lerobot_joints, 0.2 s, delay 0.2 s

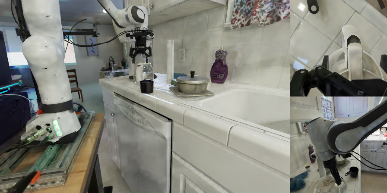R joints 15 5 29 -114 -7 107 -15, 394 338 143, -8 -19 -98, -89 45 -1, 83. Camera 285 -617 198, 13 95 -28, 99 -15 -3
{"j1.pos": 14.9, "j2.pos": 4.6, "j3.pos": 28.7, "j4.pos": -113.7, "j5.pos": -7.2, "j6.pos": 107.0, "j7.pos": -15.5, "grip.pos": 100}

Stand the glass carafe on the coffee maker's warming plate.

{"j1.pos": 14.9, "j2.pos": -16.6, "j3.pos": 22.5, "j4.pos": -134.7, "j5.pos": 12.4, "j6.pos": 128.0, "j7.pos": -33.7, "grip.pos": 99}
